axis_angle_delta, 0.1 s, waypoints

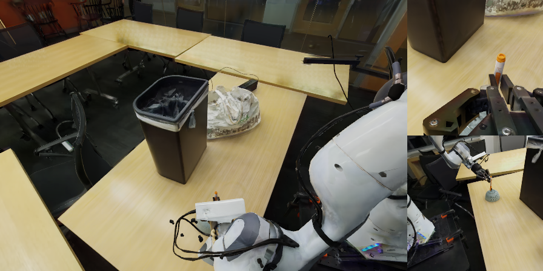R 545 86 171, 32 -81 -50, -93 -38 1, 9. Camera 490 424 838, 20 -68 -70, -96 -27 -1

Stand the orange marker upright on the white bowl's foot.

position: 1.4 1.3 -1.2; rotation: -0.87 -0.46 -0.17 2.6; gripper: 0.0
